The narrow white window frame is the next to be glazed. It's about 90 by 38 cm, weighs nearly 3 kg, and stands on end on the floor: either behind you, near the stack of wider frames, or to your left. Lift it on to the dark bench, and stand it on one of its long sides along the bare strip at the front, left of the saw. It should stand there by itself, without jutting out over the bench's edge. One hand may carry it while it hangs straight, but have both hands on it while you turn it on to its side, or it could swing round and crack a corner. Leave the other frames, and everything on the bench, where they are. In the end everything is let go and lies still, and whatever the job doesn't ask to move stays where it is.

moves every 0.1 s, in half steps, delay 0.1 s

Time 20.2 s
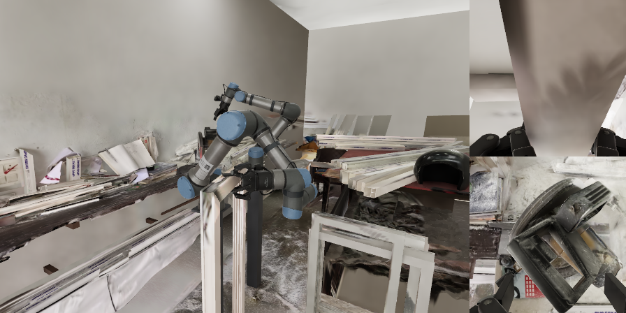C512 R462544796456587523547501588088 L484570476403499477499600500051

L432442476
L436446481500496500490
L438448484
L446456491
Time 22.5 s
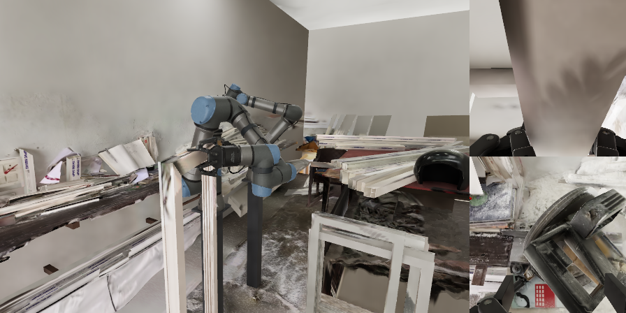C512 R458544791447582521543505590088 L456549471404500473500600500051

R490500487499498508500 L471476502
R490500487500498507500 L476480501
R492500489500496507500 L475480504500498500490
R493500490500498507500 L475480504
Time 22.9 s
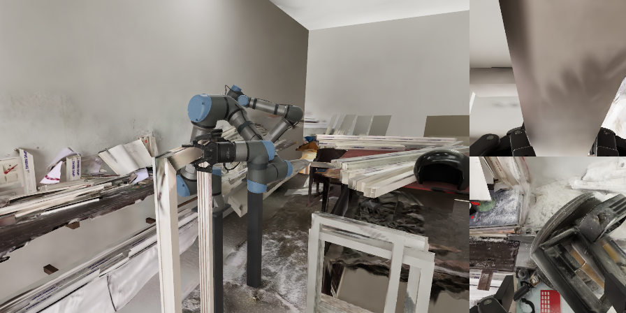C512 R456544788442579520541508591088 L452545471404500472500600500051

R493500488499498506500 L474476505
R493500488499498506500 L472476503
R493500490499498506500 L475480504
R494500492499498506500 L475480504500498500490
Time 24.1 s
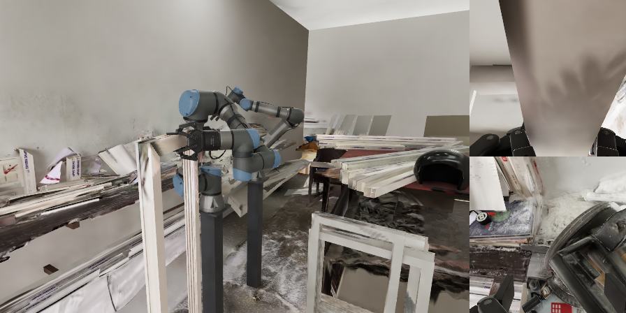C512 R453544783434573517537512592088 L439535474405500469500600500051

R494500492499498506500 L472478509
R494500492499498506500 L473478508500498500490
R494500492499498506500 L476480508
R496500491499498506500 L476482508
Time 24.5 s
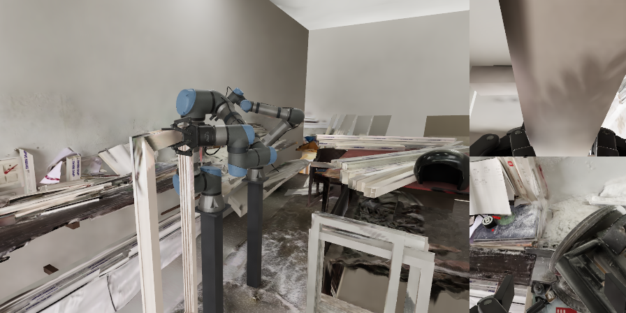C512 R452544782431571516535514593088 L434531475405500468499600500051

R496500491 L476480511
R494500492499498506500 L474478512
R493500490501498504500 L476478511
R494500492500498507500 L474478509500498500490
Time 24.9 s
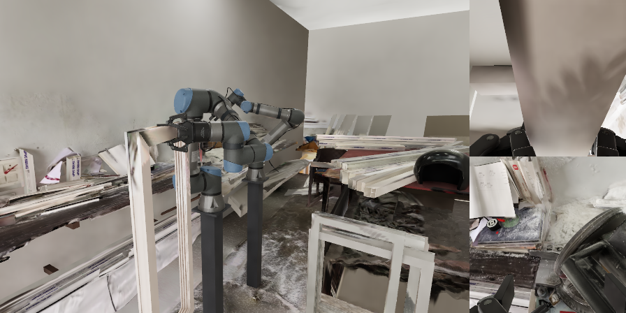C512 R451544780429569515534515593088 L430528477405500468499600500051

R496500491 L477482510
R494500492499498506500 L476480511
R493500490501498504500 L476480511
R494500492499498506500 L474478512
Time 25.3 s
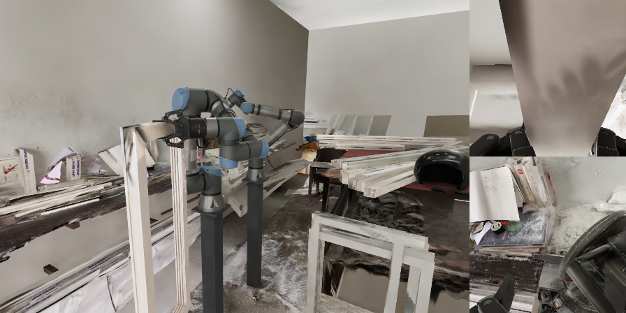C512 R450544779426566514532516593088 L426525479406500467499600500051

R496500491499498506500 L474480512
R494500492499498506500 L475480514499498498490
R494500492 L478480511
R494500492501498504500 L478480511
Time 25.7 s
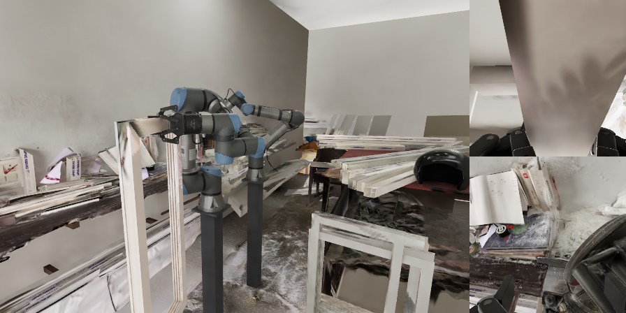C512 R448544777424564513530517594088 L422521481406500466500600500051

R496500491499498506500 L477480512
R496500491500498507500 L474480515
R494500492499498506500 L475480514
R493500490499498506500 L475478514
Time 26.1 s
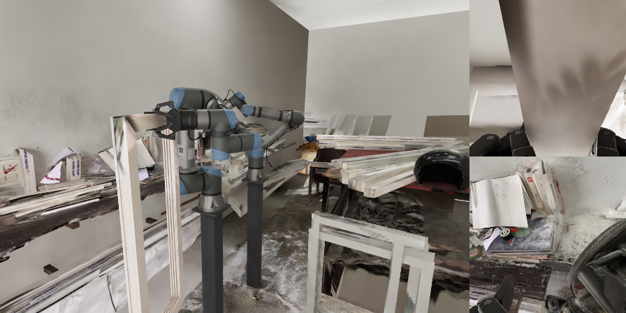C512 R448543776422561512529518594088 L418518483406500466500600500051

R494500492 L480480513
R494502492501498504500 L478482514
R494500492501498504500 L478482514500498500490
R493500490500498507500 L475478516
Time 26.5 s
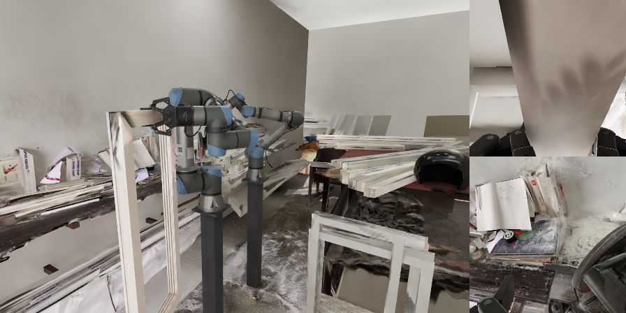C512 R446543774420559511527519594088 L414515486406500466500600500051

R493500490499498506500 L476478515
R494500492499498506500 L476480515
R497500492 L480482513
R496502491501498504500 L478482514
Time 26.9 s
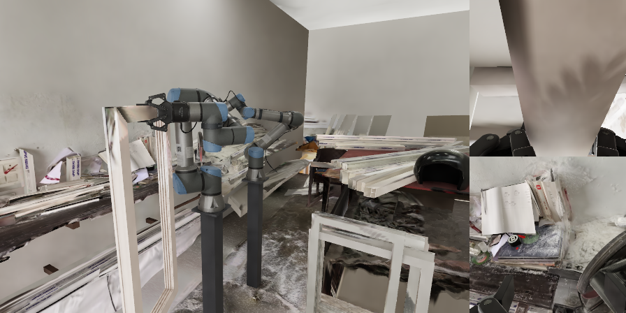C512 R445543772418556510525520595088 L410511488406500465500600500051

R496500491499498506500 L478480514
R493500490500498507500 L476478518
R494500492499498506500 L478478517
R494500492499498506500 L478478517
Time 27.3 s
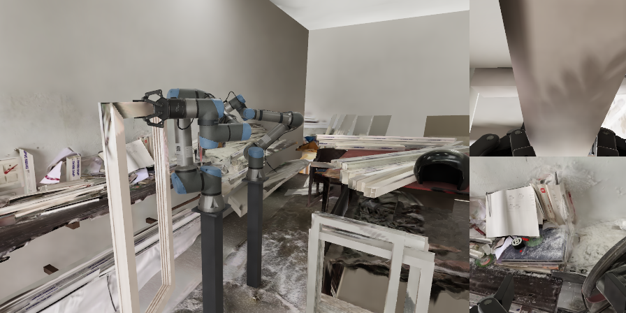C512 R444543771416553509523521595088 L406508491406500465500600500051

R495500494 L481482514
R494500492501498504500 L479482516
R494500492501498504500 L478480517
R493500490500498507500 L476478518500498500490
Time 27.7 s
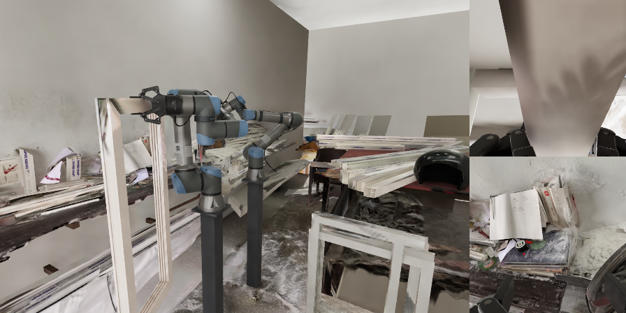C512 R443543769414551508521522595088 L403505493406500465500600500051

R493500490499498506500 L479478518
R494500489499498506500 L479480518
R497500492 L480482517
R496502491499498506500 L479482516
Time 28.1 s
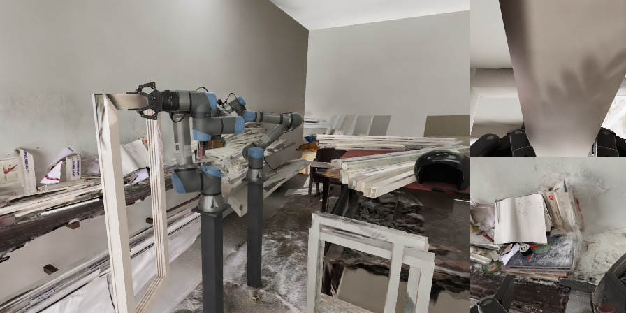C512 R442543768413548506519523595088 L399502496407500464500600501051

R494500492499498506500 L480480517
R494500492500498507500 L477478520
R494500492 L477476520
R494502492501498504500 L477476520
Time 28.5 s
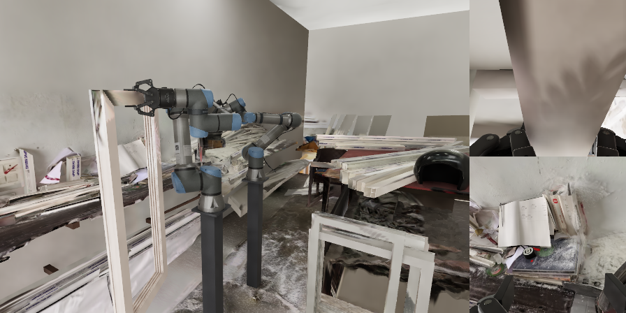C512 R441543766411545505518523596088 L396499499407500464500600501051

R494500492499498506500 L480478517
R494500492499498506500 L482480519
R493502490499498506500 L480480517
R494500492 L480476520
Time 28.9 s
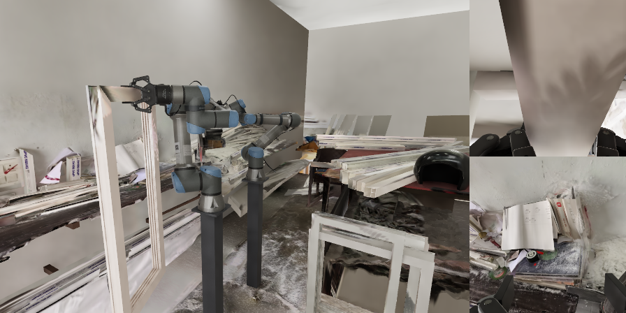C512 R440543765409542504516524596088 L392495502407500464500600501051

R494502492499498506500 L480476520
R493502490501498504500 L478476521
R493502490 L480480517
R494500492501498504500 L482478519
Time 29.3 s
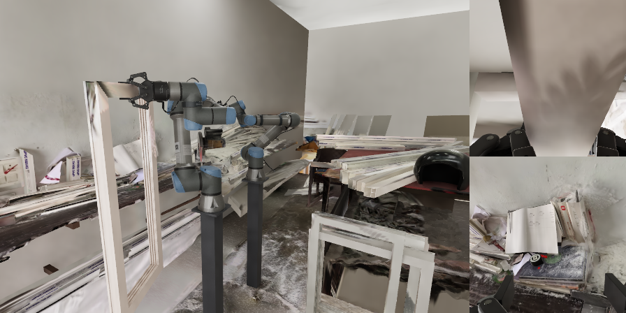C512 R439543763408539503514525596088 L389492505407500464500600501051

R494500492 L482478519
R493502490499498506500 L480476523
R493502490499498506500 L478476521
R494502492499498506500 L480476520
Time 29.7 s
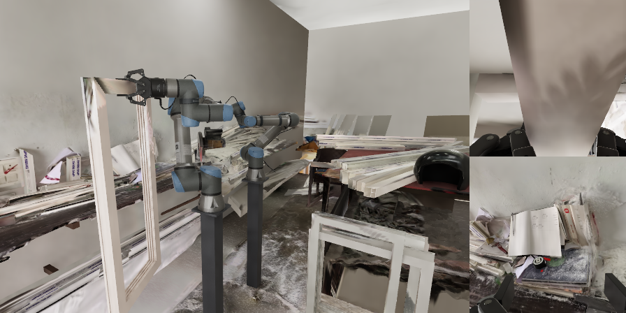C512 R438543762407536502512526596088 L386489508407500464500600501051

R496502491501498504500 L482478519
R494502489501498504500 L483480520
R493502490501498504500 L481478522
R494500492499498506500 L480476523
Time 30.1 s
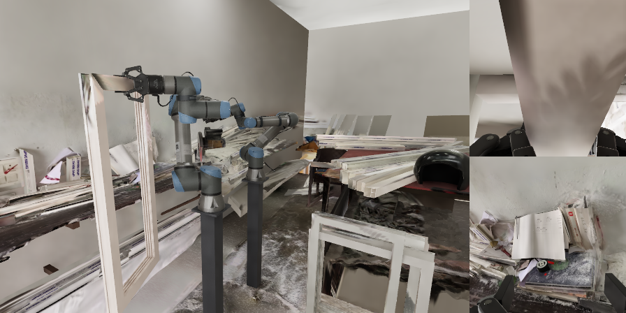C512 R437542760406533501510526596088 L382486512407500464500600501051

R494502492501498504500 L481476522497502500490
R493502490499498506500 L481476522
R494502492 L483478520
R494502492501498504500 L483478520
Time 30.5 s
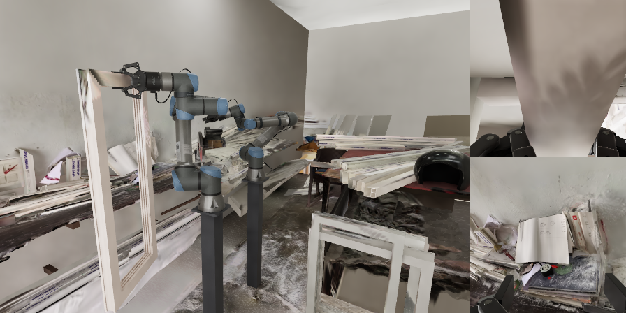C512 R436542758405530500508527596088 L379482515406500465500600501051

R494502492501498504500 L483478520
R493500490500496507500 L481474522
R493502490 L481474524499502498490
R493502490501498504500 L481476524
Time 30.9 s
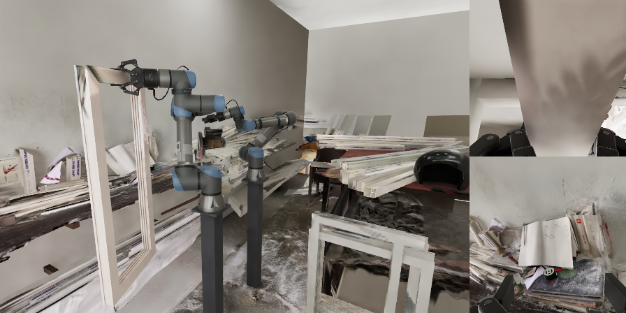C512 R435542757404526498505527596088 L376479518406500465500600501051

R494502492500498503500 L484478522
R494502492499498506500 L483478520
R494502492 L484476522498502501490
R494502489501498504500 L481476524
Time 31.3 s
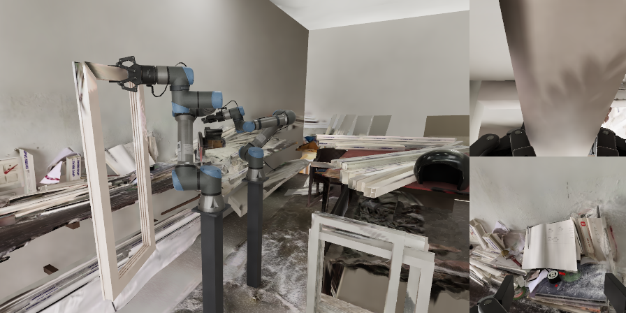C512 R434542755403524497503527596088 L373476522406501466500600501051

R493502490501498504500 L482476523
R493502490500498507500 L482476523
R494502492 L484476522
R496502491501498504500 L485476524497502500490
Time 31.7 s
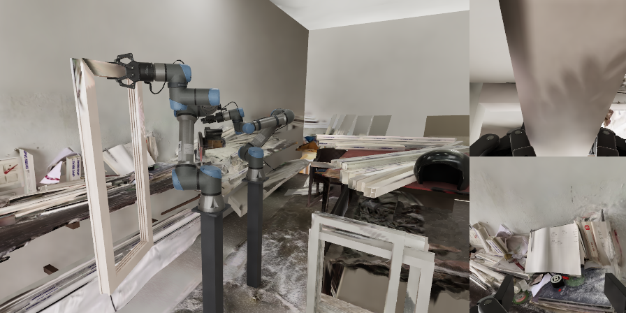C512 R433542754402520496501527596088 L370472525406500466500600501051

R494502492501498504500 L485476524
R493502490 L482474526
R493502490499498506500 L482474526497502500490
R494500489 L482474526
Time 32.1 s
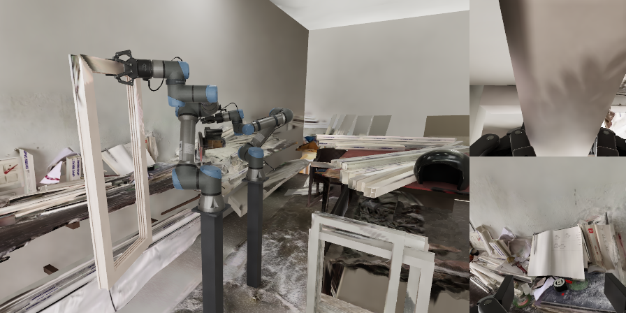C512 R432542752402517495500527596088 L367469529405500467500600501051

R494502492499498506500 L487478522
R494500492 L485478524498502501490
R494502492499498506500 L485476524
R494502489501498504500 L483474528
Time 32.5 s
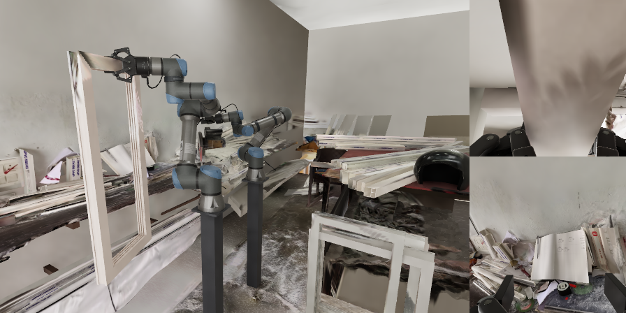C512 R431542751401514494498528596088 L365466533405500468500600501051

R493502490502498506500 L485474524497502500490
R494500492501498504500 L485474526
R494502492499498506500 L485476524
R494502492 L485478524500502500490
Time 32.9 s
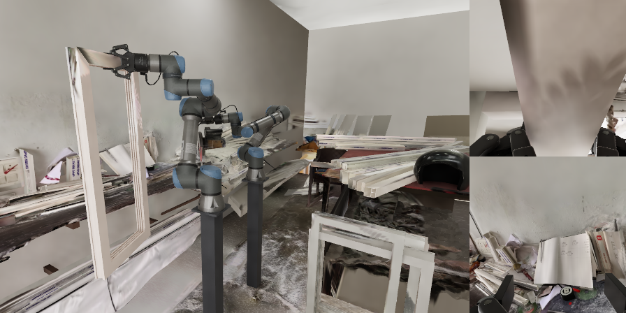C512 R430542749401511492495528596088 L362462536405500469500600501051

R494502492501498504500 L486476525
R494502492501498504500 L485472526497504500490
R494502489499496506500 L486472525
R494502489499498506500 L486472525
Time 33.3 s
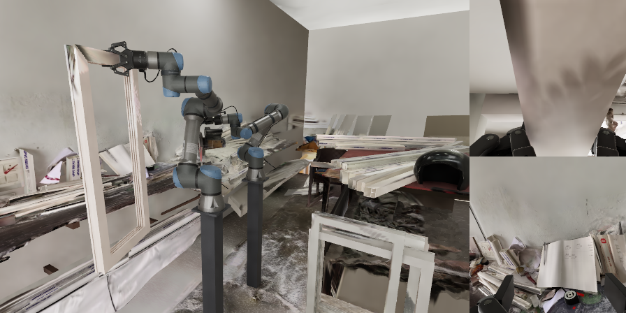C512 R429542747401507491493528596088 L360459540404501471500600501051

R494502492 L487478522
R494502492501498504500 L486476525498504501490
R494502492 L486476525
R494500492501498504500 L488474527
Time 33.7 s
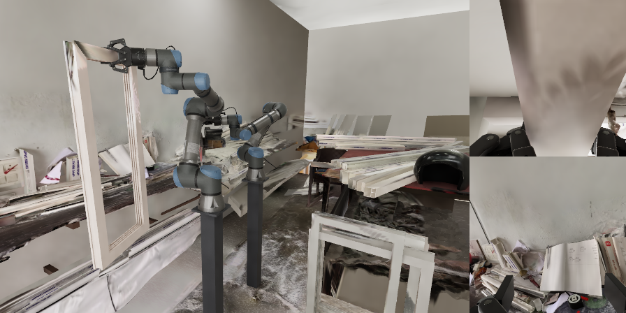C512 R427542746401505489491527596088 L357455544404500472500600501051

R494500492499498506500 L486474528
R493502490500498507500 L486472525498502501490
R496504491 L488476524
R496502491501498504500 L490476523498504501490
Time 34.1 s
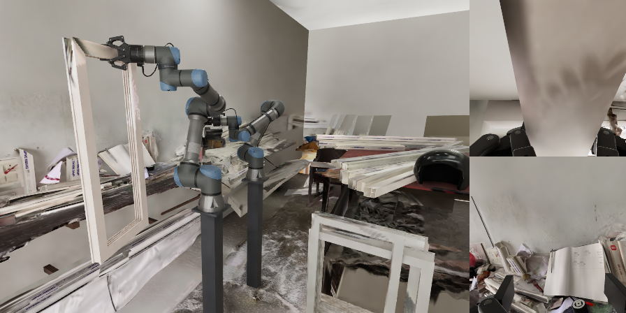C512 R426542744401501488489527596088 L355452548404500473500600501051

R494500492 L489476526
R493502490499498506500 L487472530
R494500492499498506500 L488474527497502500490
R494500492500498507500 L488472527
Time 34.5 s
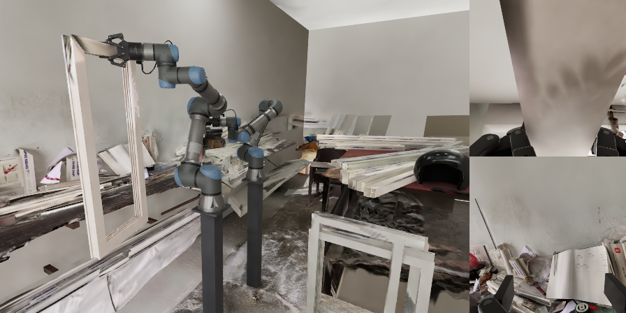C512 R425542743401498487487527595088 L352449552403500474500600501051

R494500492 L490476523
R494502492501498504500 L489476526498504501490
R497502492 L489476526
R495502494501498504500 L489470528
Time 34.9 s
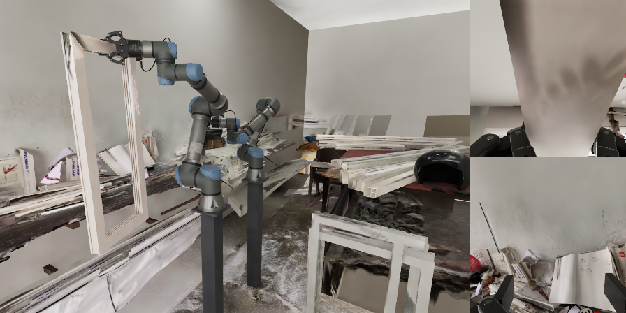C512 R424542741401495486485527595088 L350445555403501476501600501051

R497500492 L489472528498502501490
R494500492501498504500 L490472527
R495500494 L490476527498504501490
R495500494498498504500 L491474524
